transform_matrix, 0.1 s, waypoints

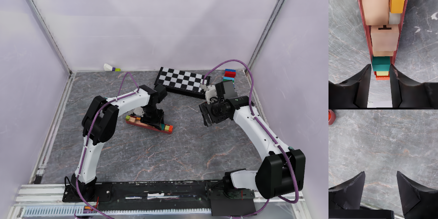R 274 -237 152, 46 21 -86, 43 -90 1, 58. L 316 -6 36, -1 -6 -100, 95 -30 1, 29. Camera -189 -17 906, 57 -1 -82, -2 -100 0
right matrix: 0.778 0.429 0.459 0.274 0.374 -0.903 0.211 -0.237 0.505 0.007 -0.863 0.152; gripper: 0.058
left matrix: 0.299 0.954 -0.009 0.316 0.953 -0.299 -0.058 -0.006 -0.058 0.009 -0.998 0.036; gripper: 0.029

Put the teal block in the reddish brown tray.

right matrix: 0.777 0.435 0.456 0.275 0.377 -0.901 0.217 -0.237 0.505 0.004 -0.863 0.152
left matrix: 0.299 0.954 -0.004 0.316 0.952 -0.298 -0.063 -0.006 -0.061 0.015 -0.998 0.036; gripper: 0.042
